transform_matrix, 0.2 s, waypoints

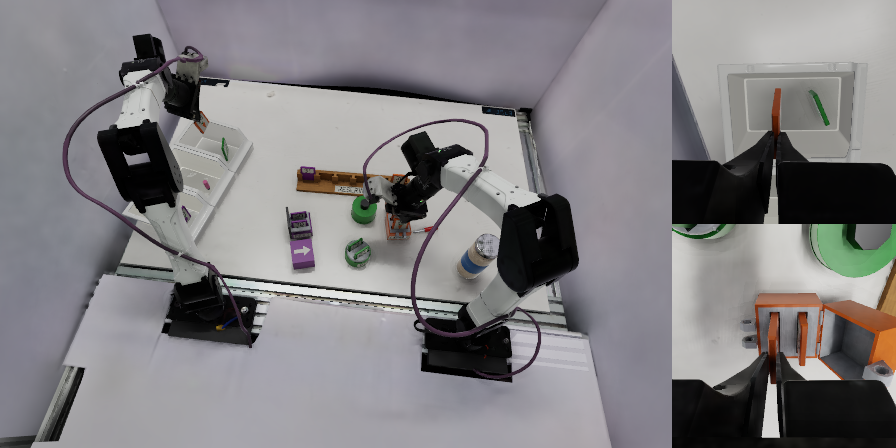R 263 -133 88, -5 37 -93, 99 16 1, 5. L 477 441 157, 58 -14 -81, -26 -97 -2, 5. Camera -198 5 891, 47 3 -88, 11 -99 2
right matrix: -0.150 0.987 -0.055 0.263 0.915 0.159 0.370 -0.133 0.374 0.005 -0.928 0.088; gripper: 0.005
left matrix: 0.776 -0.255 0.577 0.477 -0.217 -0.967 -0.136 0.441 0.592 -0.020 -0.806 0.157; gripper: 0.005

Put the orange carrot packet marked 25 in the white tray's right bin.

right matrix: -0.157 0.986 -0.060 0.264 0.911 0.168 0.376 -0.133 0.381 0.005 -0.925 0.065; gripper: 0.000
left matrix: 0.778 -0.255 0.574 0.475 -0.217 -0.967 -0.135 0.441 0.590 -0.020 -0.807 0.106; gripper: 0.000
